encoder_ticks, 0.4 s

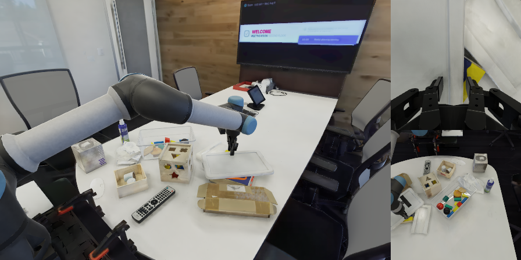R joints -195 -16 40 -115 -89 -149, 875 -92 73, 1 1 -100, 71 70 2, 36. Camera 65 -487 651, 70 55 -46, 62 -79 -1
-172,1868,2501,745,1034,348,36

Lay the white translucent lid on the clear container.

-171,1872,2498,742,1034,348,36
